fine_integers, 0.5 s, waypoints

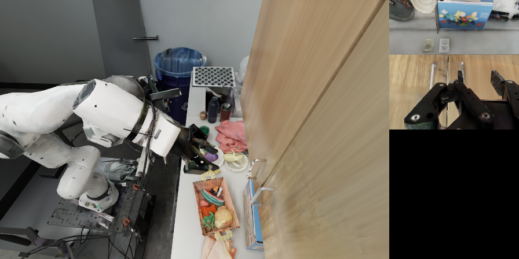R 593 -77 611, 75 7 -66, -9 100 0, 48. Camera 573 -356 1057, -8 65 -76, 99 12 0
59285,-7721,61071,-1004,22938,519,4802

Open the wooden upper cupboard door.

62261,-10633,64892,-1094,21800,578,4470
